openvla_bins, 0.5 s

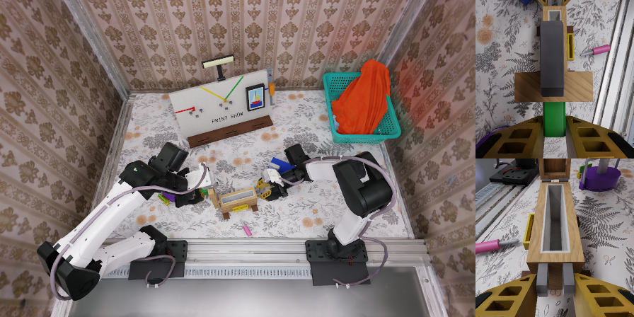R 81 122 947, -86 43 27, -27 -83 49, 26. L -117 108 816, 51 31 81, 26 83 -49, 14. Camera 949, -3 -49 -87

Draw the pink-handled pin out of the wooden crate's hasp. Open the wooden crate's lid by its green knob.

128 128 128 128 128 128 45 119 133 131 126 124 131 30
